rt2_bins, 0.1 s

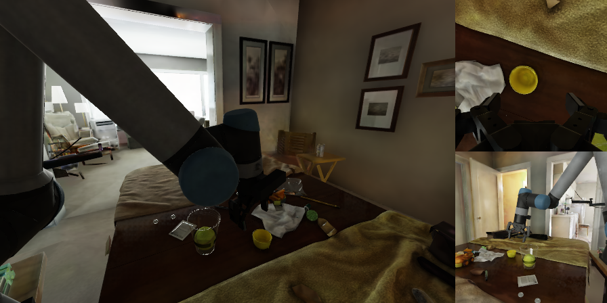R 525 -99 118, 21 0 -98, -98 3 -21, 85. Camera 191 -365 435, 63 72 -28, 75 -66 0

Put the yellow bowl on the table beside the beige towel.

0 128 128 128 128 128 128 1
